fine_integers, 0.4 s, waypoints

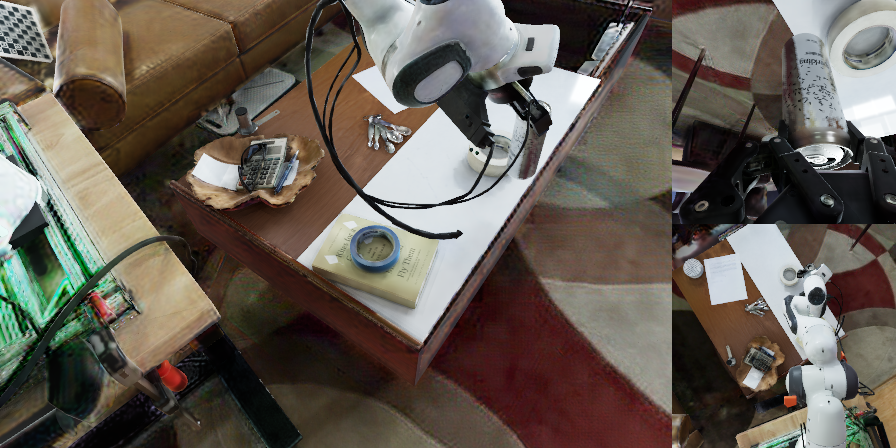R 771 -299 197, 53 -22 -82, 36 93 -1, 53. Camera 153 -582 725, 32 52 -79, 77 -63 -10
77076,-29869,19737,4665,24939,-1590,5315

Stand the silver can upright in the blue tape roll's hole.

66817,-26589,23737,5881,25338,-1615,5265
